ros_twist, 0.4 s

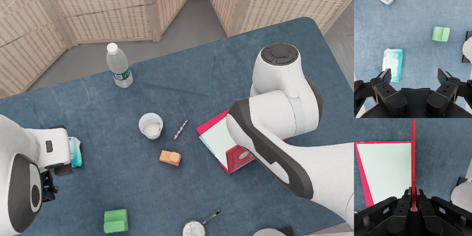R 328 -285 185, -23 -7 -97, -93 -26 24, 6. L 333 247 318, 2 3 -100, -100 1 -2, 85. Camera 154 0 1050, 30 -7 -95, -24 -97 0

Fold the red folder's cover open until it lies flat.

right_twist: {linear: {x: 0.043, y: -0.106, z: 0.015}, angular: {x: 0.21, y: -0.56, z: 0.34}}
right_gripper: {position: 0.000}
left_twist: {linear: {x: 0.000, y: 0.000, z: 0.000}, angular: {x: 0.00, y: 0.00, z: 0.00}}
left_gripper: {position: 0.085}
